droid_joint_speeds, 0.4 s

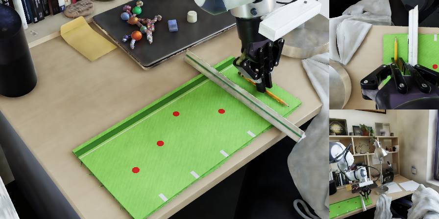R joints 11 45 3 -92 -16 121 -28, 609 104 25, -21 -26 -94, -77 63 0, 17. Camera -151 173 701, 69 13 -71, 18 -98 -1

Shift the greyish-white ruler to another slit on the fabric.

[-0.10, -0.25, 0.08, -0.26, 0.06, 0.17, -0.05, 0.77]
